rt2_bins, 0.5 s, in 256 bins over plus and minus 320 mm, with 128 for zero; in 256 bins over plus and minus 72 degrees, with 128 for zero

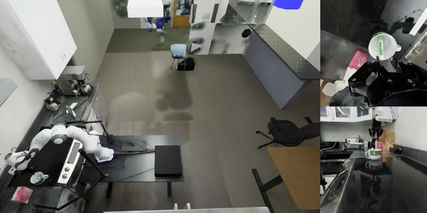R 609 279 181, -6 14 -99, -91 -41 0, 41. Camera -718 854 1877, -1 -66 -75, -100 1 0

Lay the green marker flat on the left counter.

0 125 133 95 128 128 128 140
